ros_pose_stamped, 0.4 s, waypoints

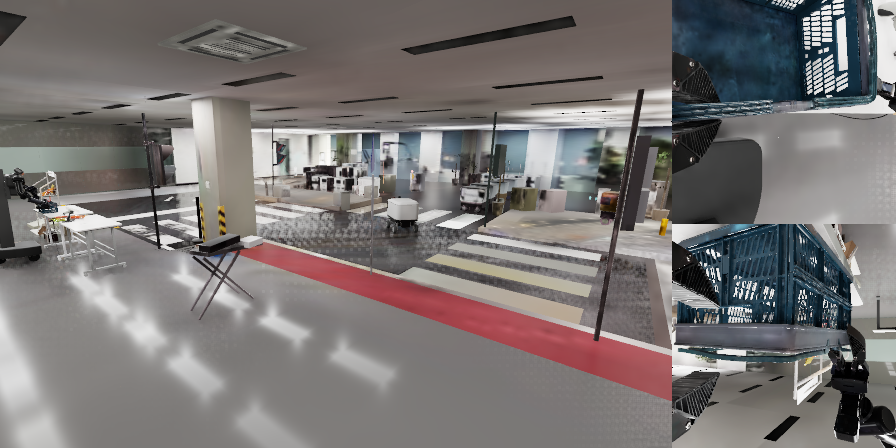R 332 -165 146, 37 93 -1, 0 1 100, 59. L 259 124 135, -3 -65 -76, -100 3 1, 13. Camera -1186 -7449 1100, 77 60 -22, 62 -79 0
right_pose: {position: {x: 0.3316, y: -0.1646, z: 0.1462}, orientation: {x: 0.131, y: 0.697, z: 0.692, w: 0.135}}
right_gripper: {position: 0.0594}
left_pose: {position: {x: 0.2587, y: 0.1240, z: 0.1355}, orientation: {x: 0.655, y: -0.673, z: 0.237, w: 0.249}}
left_gripper: {position: 0.0126}

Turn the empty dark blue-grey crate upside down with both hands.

right_pose: {position: {x: 0.3314, y: -0.1654, z: 0.1463}, orientation: {x: 0.133, y: 0.694, z: 0.695, w: 0.133}}
right_gripper: {position: 0.0588}
left_pose: {position: {x: 0.2612, y: 0.1219, z: 0.1356}, orientation: {x: 0.652, y: -0.675, z: 0.241, w: 0.248}}
left_gripper: {position: 0.0413}
